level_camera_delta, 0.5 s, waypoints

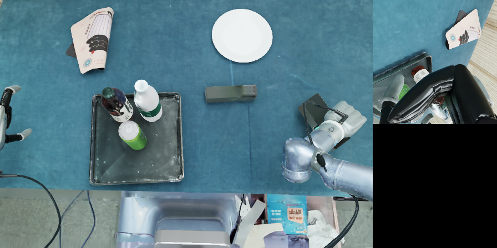R 399 800 215, -27 91 32, 78 1 63, 59, tips -35 90 120, -48 139 134, -49 80 93, -60 80 76, -71 82 58. L -416 673 213, 43 72 55, -2 -60 80, 99, tips 21 64 142, 33 153 149, 41 67 105, 50 71 82, 66 73 70. Camera 866, -1 97 26, 100 1 0

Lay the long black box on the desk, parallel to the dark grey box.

R375503481501437499454i500500500
